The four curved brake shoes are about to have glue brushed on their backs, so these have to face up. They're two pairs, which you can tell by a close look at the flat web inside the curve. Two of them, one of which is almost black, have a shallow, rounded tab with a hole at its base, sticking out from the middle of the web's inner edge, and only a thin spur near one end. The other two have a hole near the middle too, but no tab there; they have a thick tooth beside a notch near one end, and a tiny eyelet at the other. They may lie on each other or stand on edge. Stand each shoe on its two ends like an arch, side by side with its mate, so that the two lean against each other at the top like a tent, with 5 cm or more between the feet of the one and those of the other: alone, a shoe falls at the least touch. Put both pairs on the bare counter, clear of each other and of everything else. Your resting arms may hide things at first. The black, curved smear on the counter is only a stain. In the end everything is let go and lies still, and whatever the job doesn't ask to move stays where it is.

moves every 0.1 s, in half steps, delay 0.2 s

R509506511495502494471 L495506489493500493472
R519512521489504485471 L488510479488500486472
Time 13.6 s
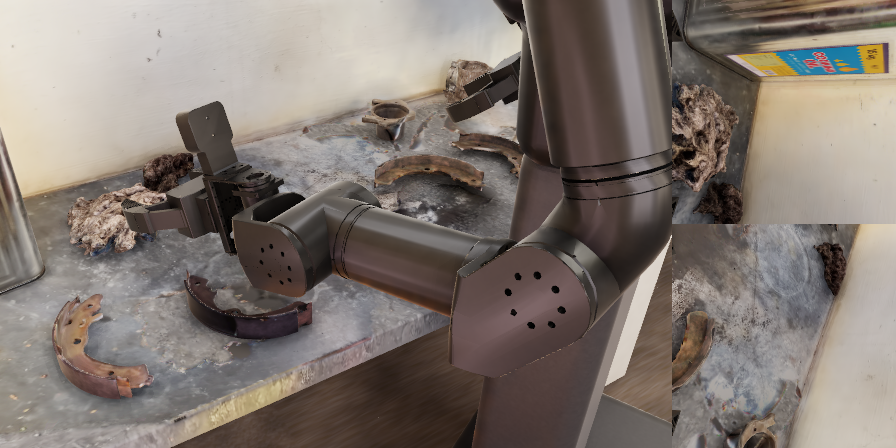C534 R545615505427558536545502589094e657549444 L437617443430528566568499573095e544576350

R533516546481510472466e488540555 L474512457475502477466e442488454
R545522564472514463478e463572579 L467522442463504466478e413486453
R550518585474514457490 L457514433458506465490
R554522590473516456500 L456516434459504461500
R555524591468518452500e440542715 L451516431457502460500
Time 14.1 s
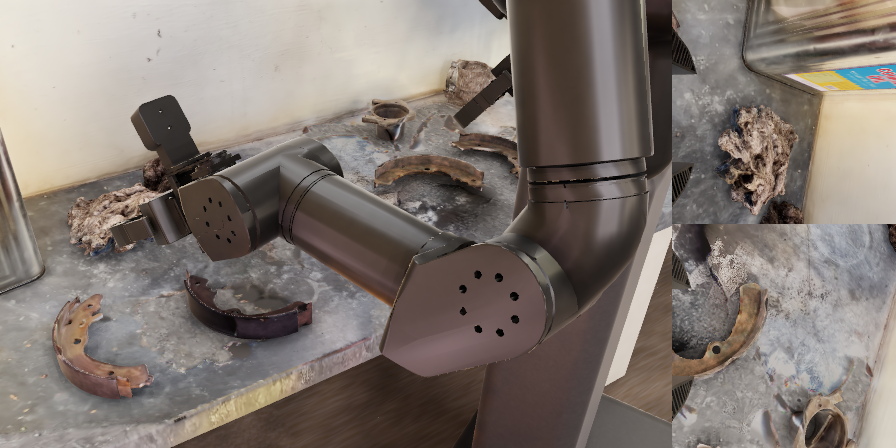C534 R557624514451584524554507584057e651558457 L433625431444562555570499572058e530574345

R559524603469518451500e475478748 L450516432456502461500
R586538600457522437500e484428776 L451518431456504461500
R610536628449530424500e467388808 L454522433457504457500
R625532646446534417500e443364806 L454522433457502460500
R645528662447538408500e414354782 L456522434458502463500
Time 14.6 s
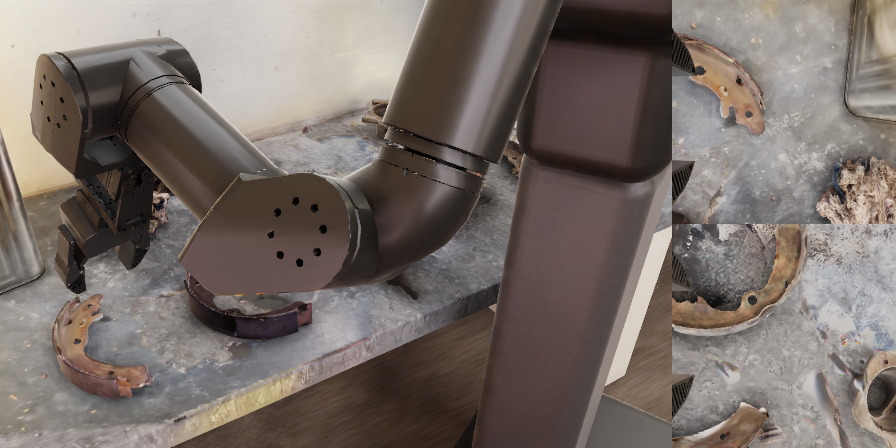C534 R561633522473596508558510581057e639563488 L424633411478595524572499569058e497564352

R641514657462538419500e416370718 L458514438467500474500
R624500640479534436500e434394644 L472506460477502484500
R576494593497522466500e467442567 L485502480487502493500
R521500522500506490500 L492498494
R501502496 L499500502
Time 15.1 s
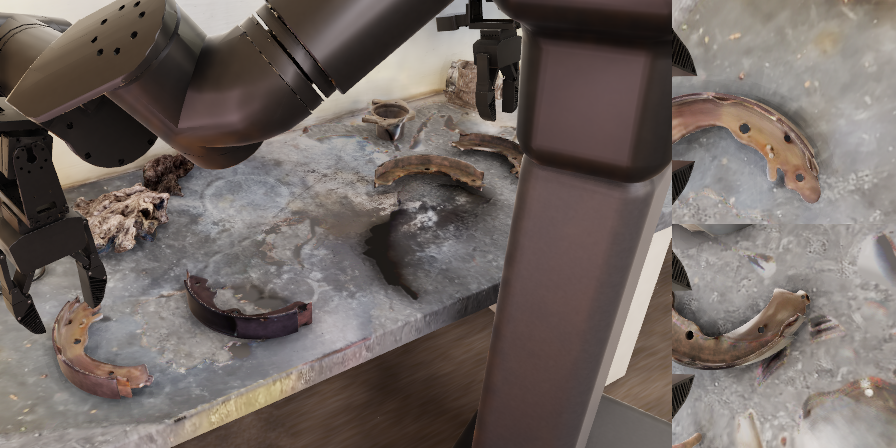C534 R580636544514598484574500567057e629547524 L418637400500600500573500568058e474547363

hold
hold
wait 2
R504520498 L500520500
R506542495 L503542500500498500500
R508558489500500500500 L508562499
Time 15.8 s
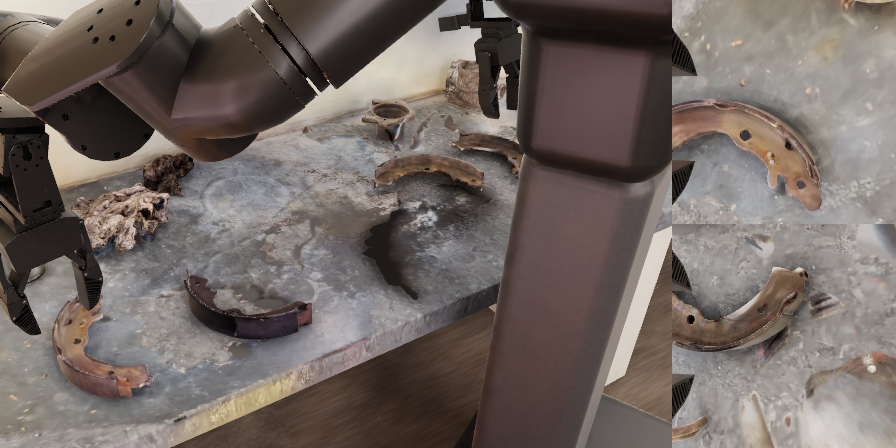C534 R581638544515598484574499567057e627546525 L417638400499600500573500568058e474547365

R509564487e493510495 L508572496
R507548487e498494506 L508554496
R511536495 L507542497
R507538497 L501540498
R503530492 L504532501
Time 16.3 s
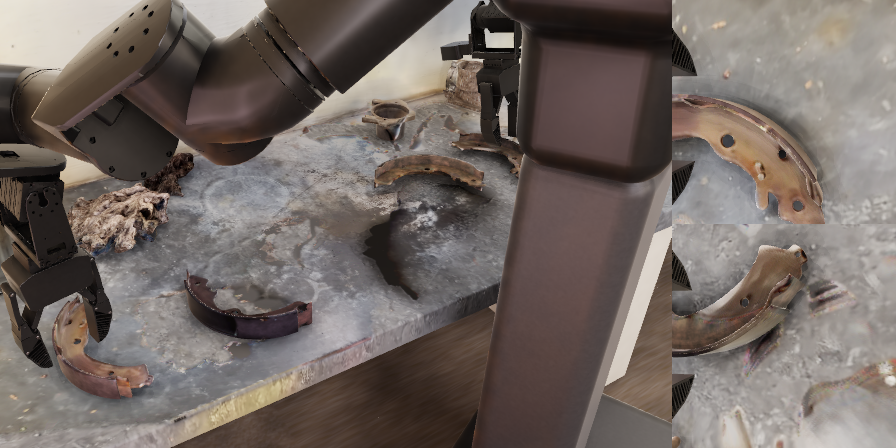C534 R583652542515598484574499567057e625549523 L418652400500600500573500569058e475550369

R500518493 L503520500
R498508499499500502460e500490510 L499508502501498498460e494492505
R498502499499500502460e500488510 L499502502501498498460e493492503
R502498504503498500460 L493498495499500502460
R500500500500500500467 L498500499500500500466
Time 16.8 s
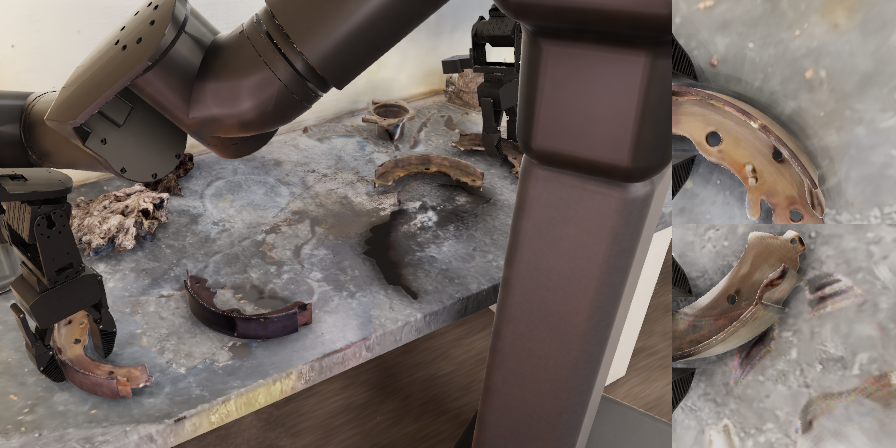C534 R583656541515597483574500567034e624550523 L418657400501600500572499569035e475550373

R502500501500500500467 L500498500500500500466
R502498501500500500467 L500498500500500500466
R500488500 L500488500
R500478500 L500478500
R498462503 L497462500
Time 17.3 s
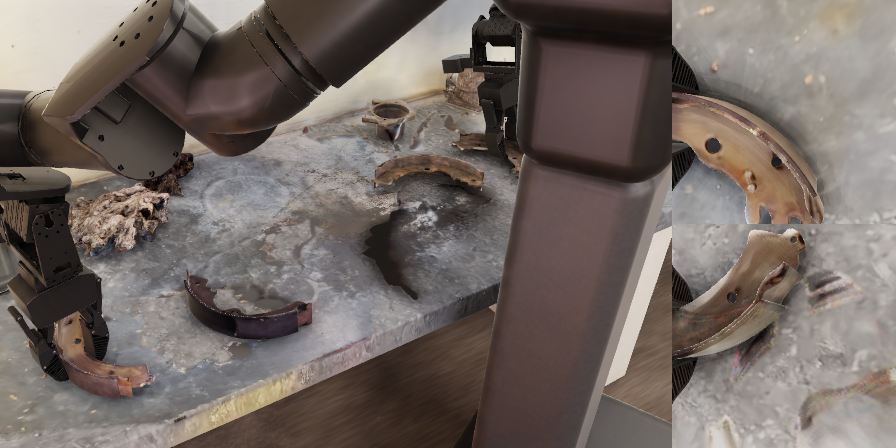C534 R584656540515597484574500568034e625549524 L419656400501600500572499569035e475549372

R498450503 L498450503
R499446504e523458519 L496444502
R500446503e522454521 L498444503
R503468502 L498468503
R501492498 L498490503
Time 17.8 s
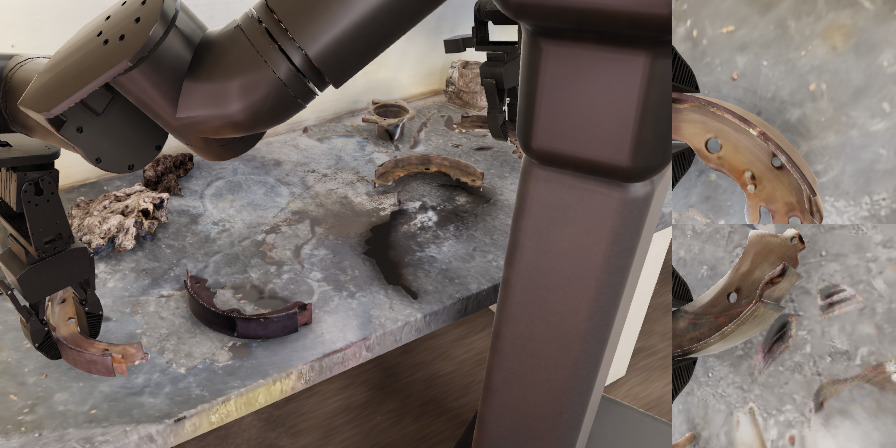C534 R583644541515598484574500567034e629543526 L419644399501600499572499569035e474547367

Le496492495
hold
L494496498
L496496499
hold
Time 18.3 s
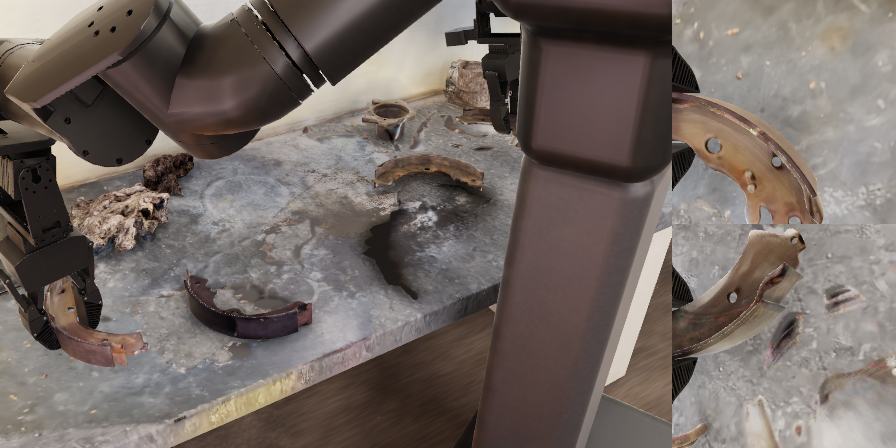C534 R584643540515598484574500568034e630541527 L418643400501600500572500569035e473546365

hold
hold
hold
hold
hold
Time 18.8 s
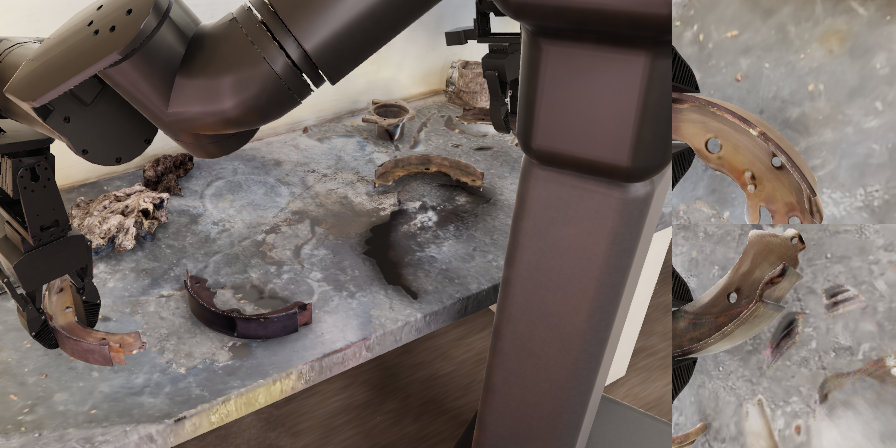C534 R584643541515598484574500568034e631540527 L418643400501600500572499569035e474546363

R490494493503496502490 L505494503504508505490
R482488487505492506490 L513490507507514510490
R467478471509482511490 L528482513516528516490
R455470463512474514490 L540474519521540522490
R446464452513470517490 L548470519521546525490
R445462453516470519490 L554470521523548526490e534450387
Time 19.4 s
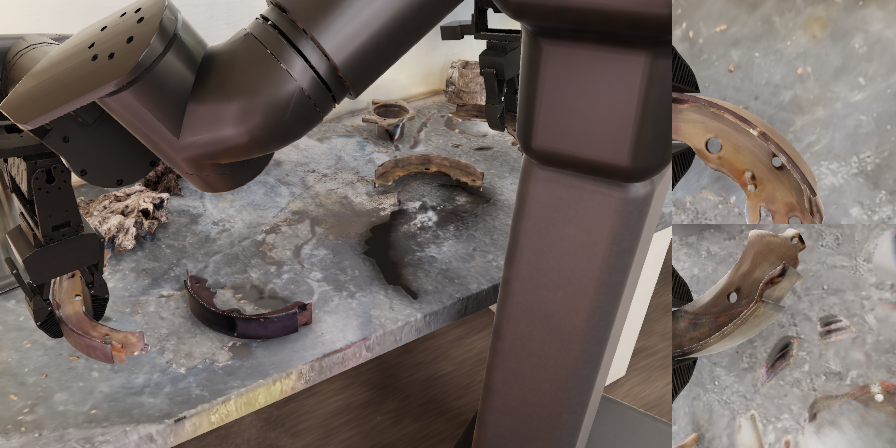C534 R577638536509599492565500576034e634538527 L422638403489599511584503555035e478544349

R444460450516468519490 L556468521523548526490e532436397
R443462449516468519490 L557470516521548525490
R443468452519466521490 L559476520521548525490
R444474450520462524490 L558480519521546525490
R444482445520456527490 L555488520521544522490
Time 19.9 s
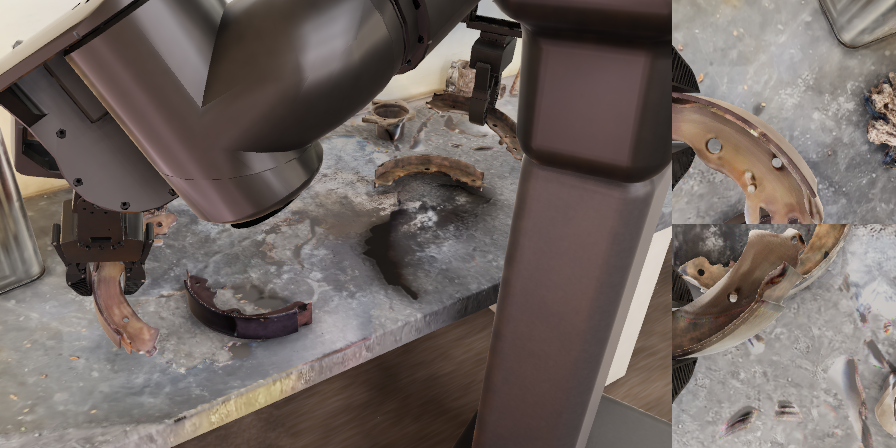C534 R562629525492599509541495591034e638536526 L433629409475588540597520517035e485532325

R444488448523452529490 L552496520521544522490
R446492444523450529490 L549500520521542522490
R450494440523450529490 L546502515518540523490
R450494442523450529490 L542500517520540524490
R454496440522450528490 L542500520521540522490
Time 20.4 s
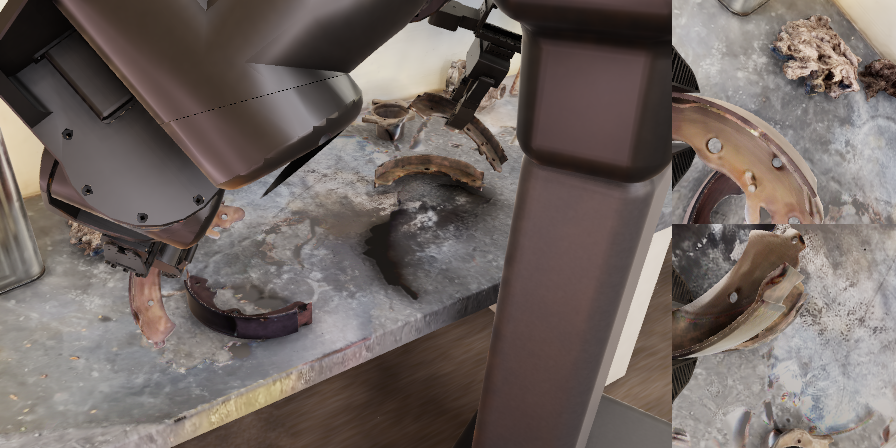C534 R547626515459589522503478597034e640537524 L445625417478571567589542484035e489526319

R456496444523450526490 L541500522519538521490
R455496446525450527490 L539498525521538522490
R456496449523450529490 L533496529521536522490
R460500452525450527490 L527496531518534520490
R460502457526452529490 L524492535518534520490
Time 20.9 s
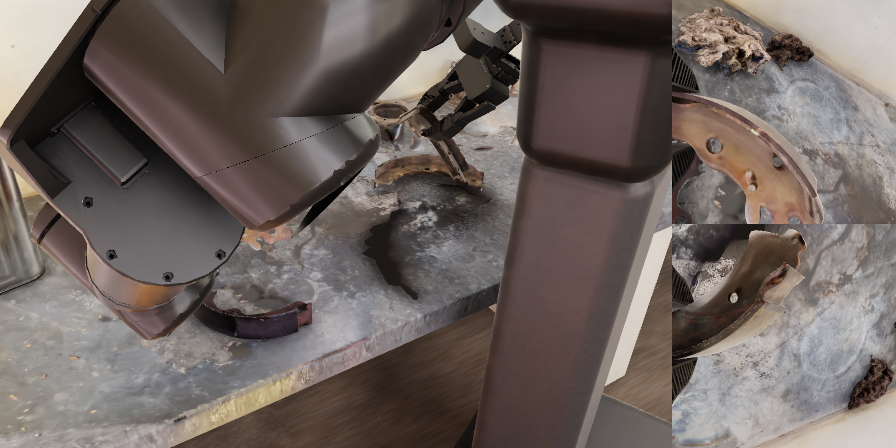C534 R532623500426566511466448579034e641537523 L457624424495553585565566463035e490534322

R457500457525452530490 L523490536520532520490
R456500459525452527490 L522490535520532520490
R455498463526452529490 L522490535519532521490
R452498461527452531490e477540488 L520492537519530518490
R452504461526452529490e467546488 L521496540517528517490
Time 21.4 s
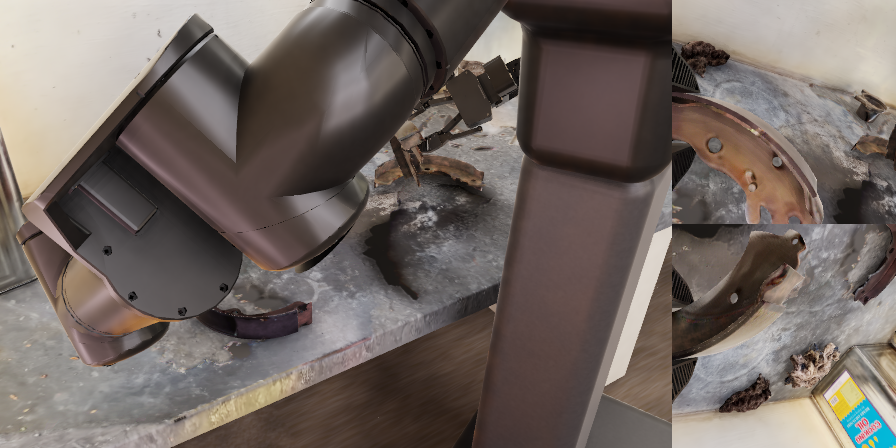C534 R521621490411545489455424548034e637542522 L464623431513540591540582458035e489544330

R450510464525454530490 L520504541514524515490
R446514466527454531490 L519510543513522512490
R445520463527452531490 L521516542513522512490e491536565
R444520462527452531490 L520518544512520511490
R442520464527452531490 L516514546513518509490
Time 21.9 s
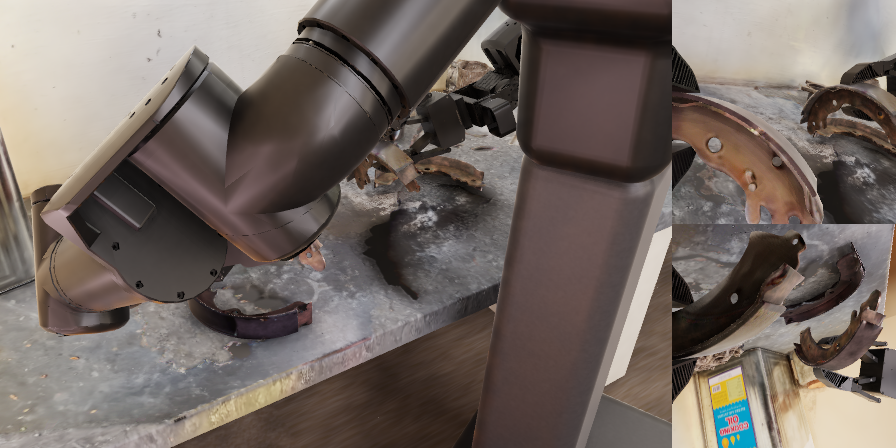C534 R510624478414527456467406507034e623553520 L471626440531532590517591461035e485552344

R445520460525452530490 L517516544513518509490
R445522463523456529490 L521522542510516510490
R448524463521460525490 L521526542509514509490
R458532463514474518490 L518530540505508503490
R465536463507486510490 L517536539502504501490
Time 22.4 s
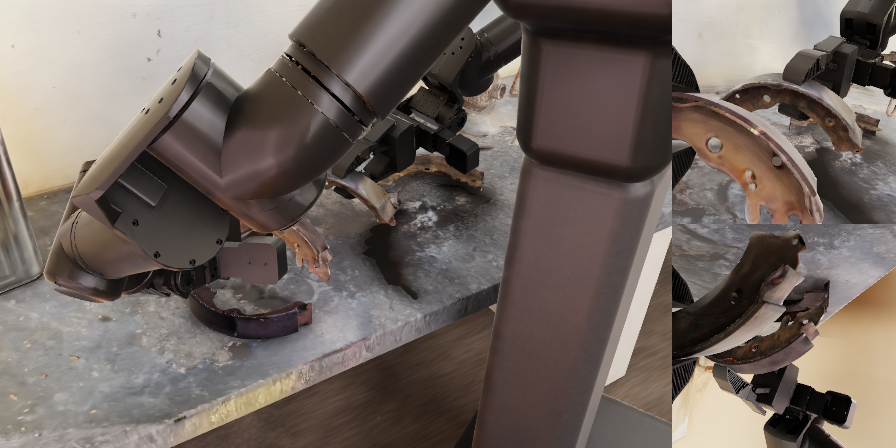C534 R498631467434520428496403476034e599561517 L476632450542527587502595469035e484558360

R480540466502492504490 L513536529
R484534471 L513532527
R489522485 L507522517
R494512488 L505512511
R496502495 L501504506
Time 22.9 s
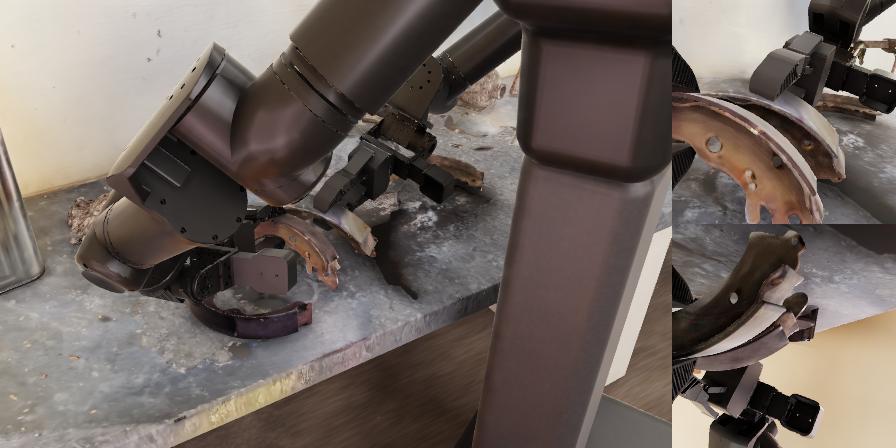C534 R493640460438520424502404473034e585565510 L479640457544527586501595469035e484560372

R496496495 L502500504
R496494495 L502498504
R496494495 L502498504
R496494495 L502498504
R496494495
R498494496
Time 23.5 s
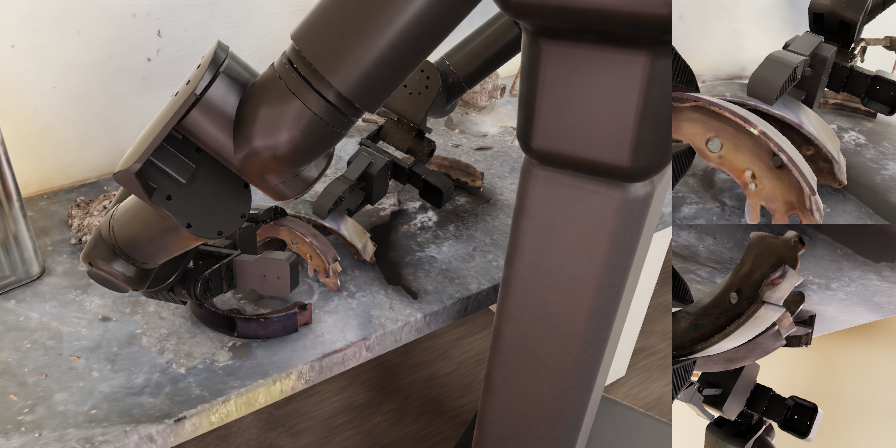C534 R492641460437520425502404473034e584565509 L479641458543527586501595469035e485561374

R498496499
hold
hold
hold
hold
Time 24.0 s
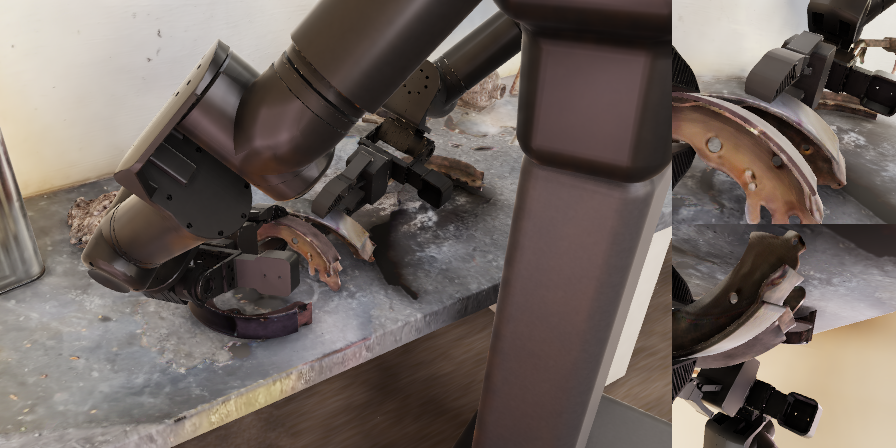C534 R492640459438519424503404473034e584565509 L479641458543527586501595470035e485561375

R500502497 L500500503
R498502496 L502500504
R497500493 L504500505
R498500496 L504500505
R497500493 L504500505
R497502493 L505500506
R497500493 L505500506
R497500490 L505500506
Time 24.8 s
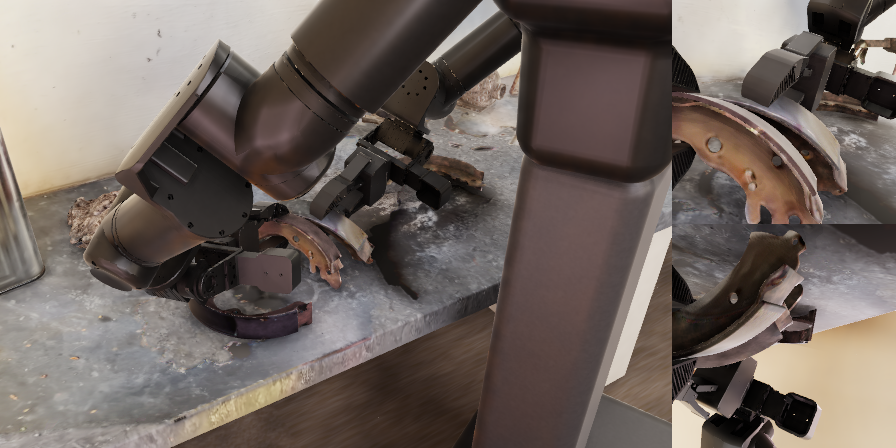C534 R491641458437519424503404473034e583566508 L480641459543527586501595469035e485561375

R500500500 L500500500
hold
hold
hold
hold
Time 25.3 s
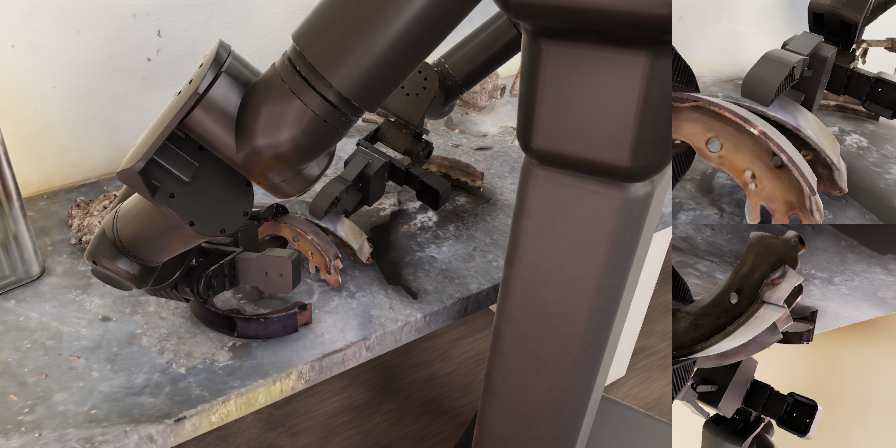C534 R491641459437519424503404473034e583566508 L480641459543527586501595470035e485561376

R500506497 L500504500
R500510497 L502508501
R498510499 L502510501
R498512499 L500512503
R500512500 L500510503
R501510498 L503510502e502502494
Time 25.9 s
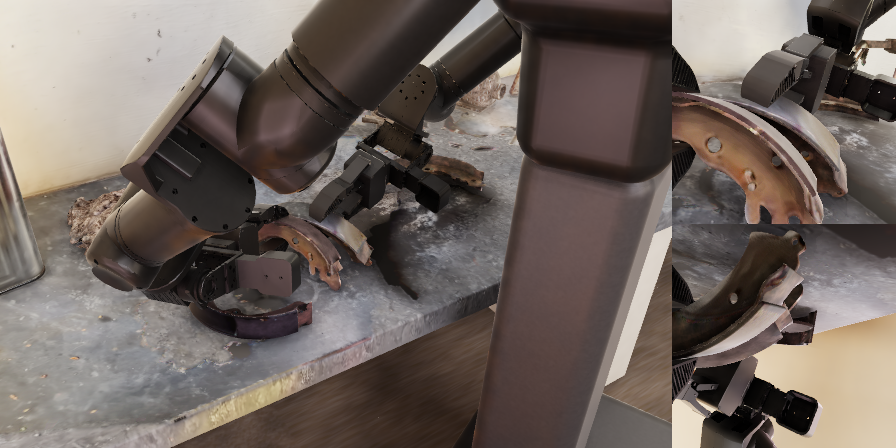C534 R491641458437518424503403475034e582566507 L479642459543525587503596471035e485561378

R502510497 L504508501e501502488
R503510500 L506510499e501502488
R504510498 L506510499
R504510498 L506508499e503502490
R504510498 L506508499e503502490
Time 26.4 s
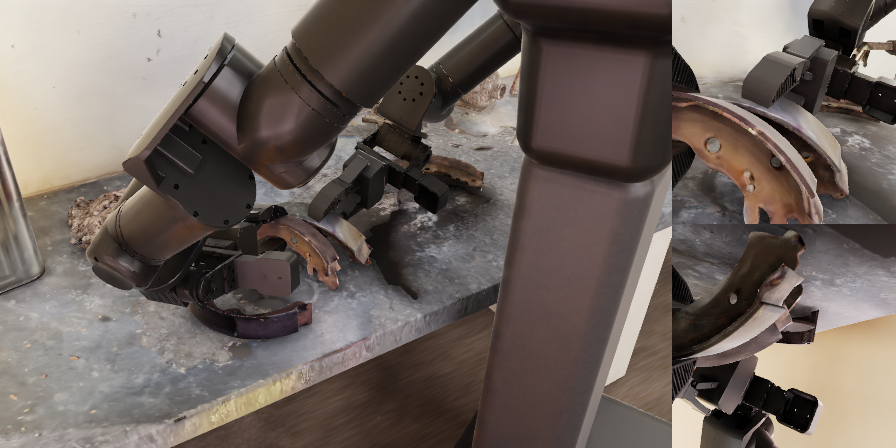C534 R490641458437517424504403475034e581566507 L479642460543526587502596471035e485561379

R504510498 L506508499
R504510498 L506508499
R504510498 L506508499
R504510498504500498523 L506508499496500502523
R504510498504500498523 L506508499496500502523
R504510498504500498521 L505508496499502502520
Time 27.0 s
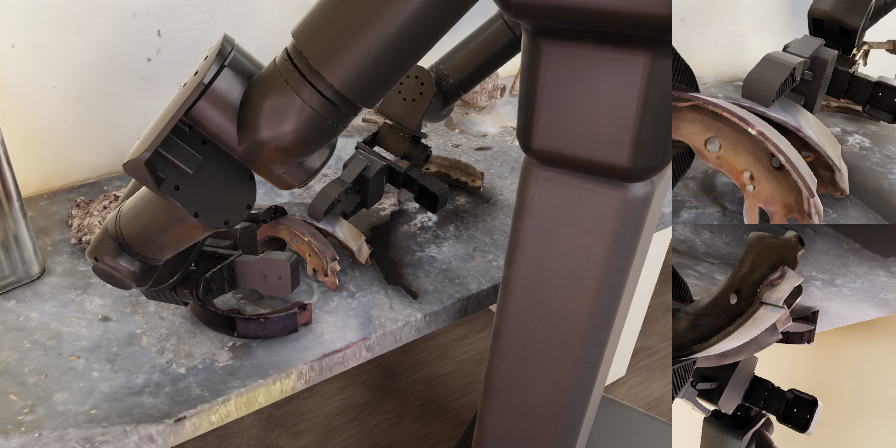C534 R490642458437518424504403474035e581566507 L479642460543527586502595470036e485561379

R504508501501500498509 L499508492499500502509
R503504502 L500504497
R502504501
hold
hold
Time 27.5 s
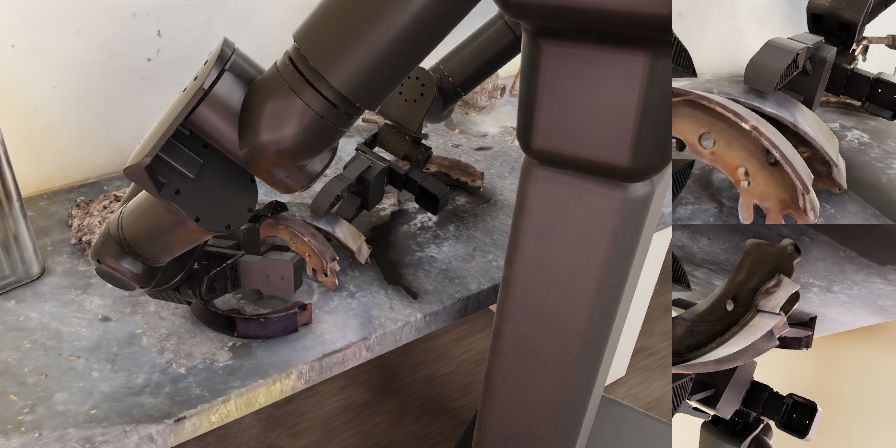C534 R491643458437519424503404473055e582566507 L480643460543527586501595469056e485561377

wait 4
R507498507 L495498494
R511496515 L492494487
R521492532 L484488471
R528484540 L479482460502500497500
R532468545 L475466455
R532454545 L475456455
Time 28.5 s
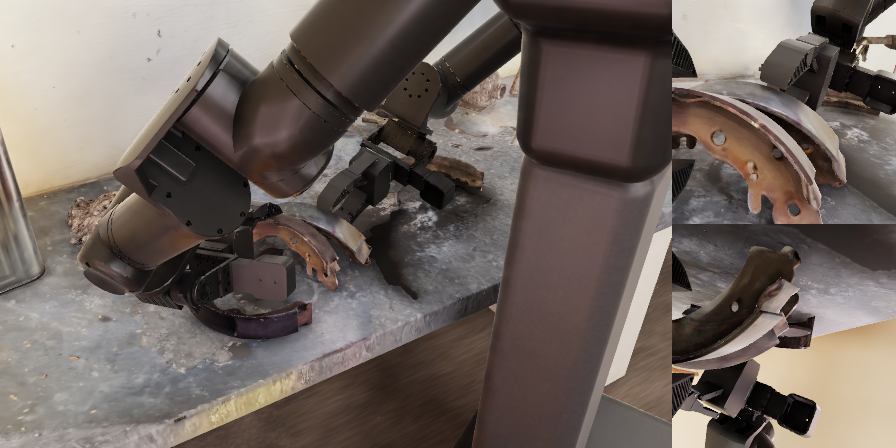C534 R495641463438519424503404473055e586564511 L477640454543526587502596470056e484560372

R534450549507498497500 L475450455490502503500
R540454551517494493500 L483454461481504506500
R545468561532490486500 L483470466469506512500
R549486569543486481500 L486492465457510516500
R551494573547486479500 L486500465451510517500
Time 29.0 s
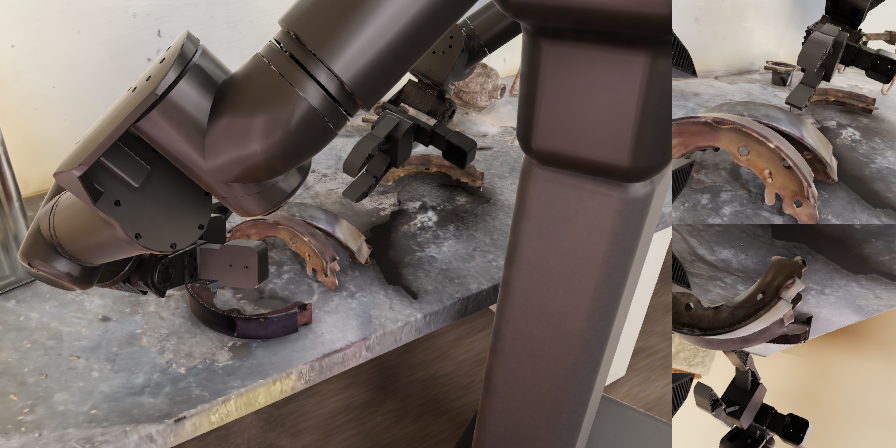C534 R506633476443534425496408460055e598554524 L470632443542542580496589455056e480553357

R553498574551484477500 L482502467449510520500
R556500572549484476500 L482504467449510520500
R553498574548484478500 L483504468450510518500
R554502573549484476500 L483506466450510518500
R553502574551484477500 L483506466447510519500
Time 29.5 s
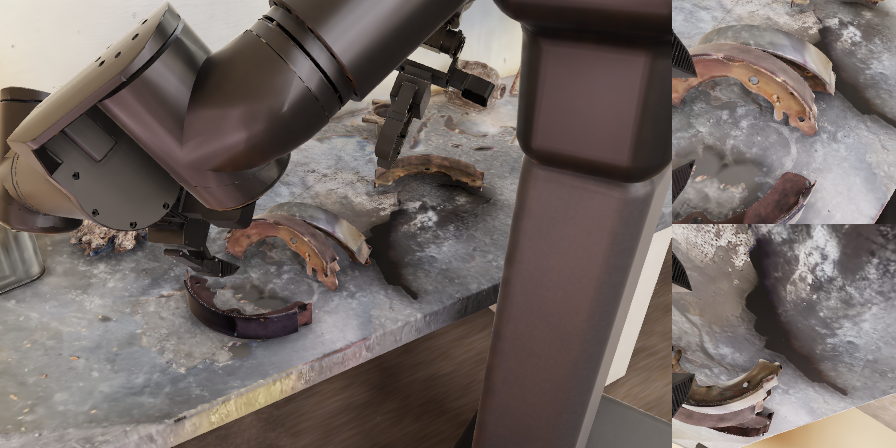C534 R522635496466576445487438423055e604540534 L466634432537581545478555419056e477548353

R554500573548484478500 L483508468447510519500
R554500573549484476500 L487508473450512518500
R550502570548486478500e490500500 L491504479461508514500
R546502563544486480500e488506496 L493502485470506511500
R534500542530490485500 L496502492483504507500
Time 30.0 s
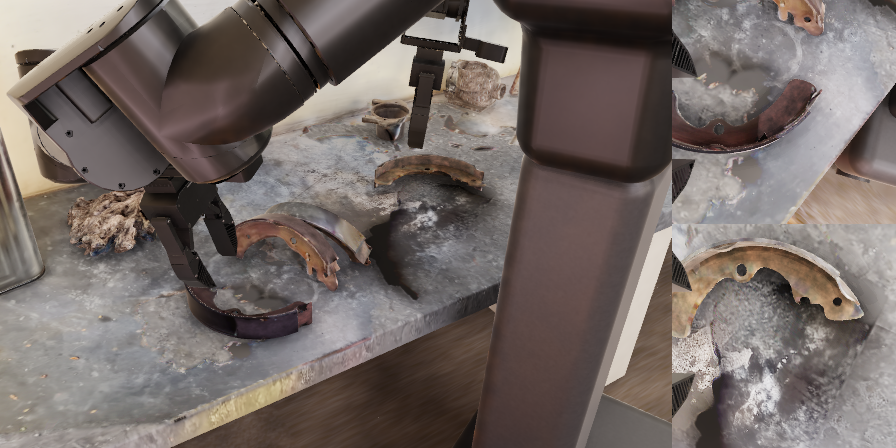C534 R537637516492598484490484402055e603534537 L461636422524597500466508406056e474546358

R520500527520492490500 L500500503
R510500514509496494500
hold
hold
hold
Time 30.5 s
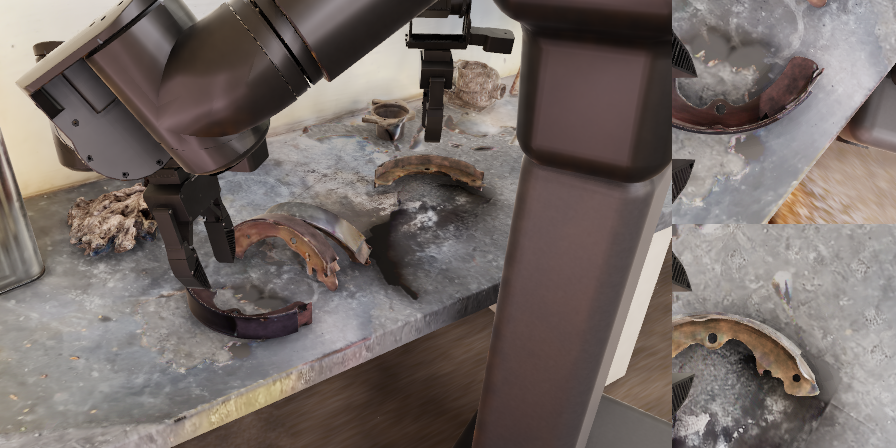C534 R543637523501600501495501400055e601536536 L460637421521597492465500406056e474547361

hold
R497520500 L507520500
R497542500499502502500 L511542498
R502560497 L520560492
R505570496 L521568491
R503554495 L517552493498502499500
R505542496 L513542492
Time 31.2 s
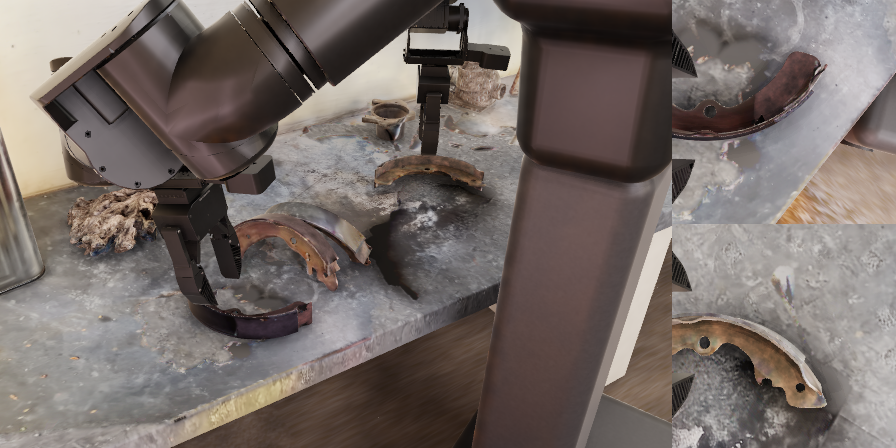C534 R541648523500600501495501400055e599539535 L463647421520598492464500407056e475549364

R500542500 L511542495
R502534497 L512534494
R504520498 L508520496
R502508501500500500460 L502510497498500499460
R501504498500500500460 L502504497498500499460
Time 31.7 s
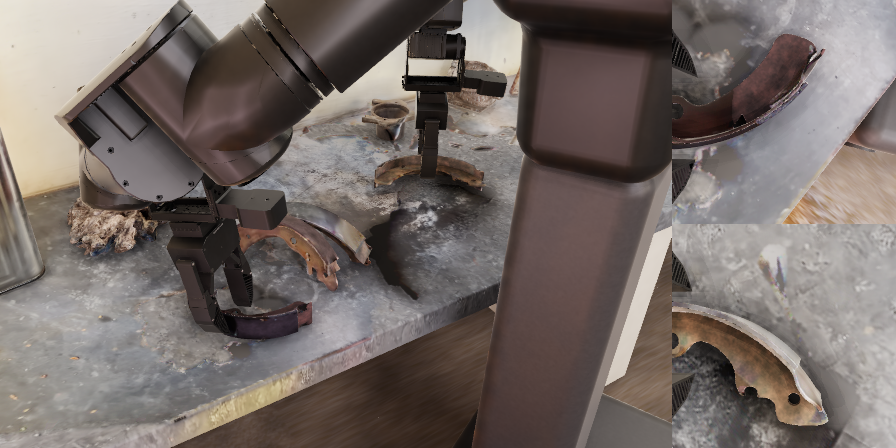C534 R542656523500600500494500400055e597543533 L465656420521598492464500407056e477552367

R500502497499500502460 L500500500500500500460
R500502500499500502466 L500500500500500500467
R500502500500500500466 L500500500500500500467
R500502500500502500466 L499500502500500500467
R501490498 L499488502
